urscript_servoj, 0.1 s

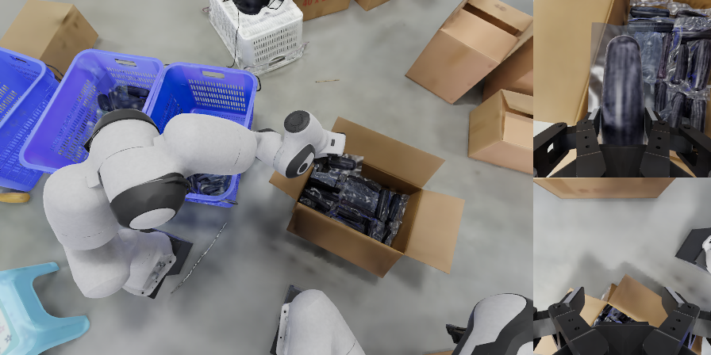R joints -38 -44 -21 -153 -16 111 59, 154 -600 487, 0 -2 -100, -47 88 -2, 85. L joints -37 31 -7 -109 -26 166 21, 532 -195 316, 22 -43 -88, -97 -14 -18, 46. Camera 115 -107 1134, 31 12 -94, 36 -93 0
servoj([-0.6650, -0.7720, -0.3660, -2.6758, -0.2851, 1.9439, 1.0320]) # right
rq_move(0) # right
servoj([-0.6477, 0.5376, -0.1169, -1.9059, -0.4580, 2.8909, 0.3732]) # left
rq_move(118) # left

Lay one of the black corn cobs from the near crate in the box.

servoj([-0.8456, 0.6965, 0.0292, -1.7201, -0.3719, 2.9172, 0.1309]) # left
rq_move(237) # left
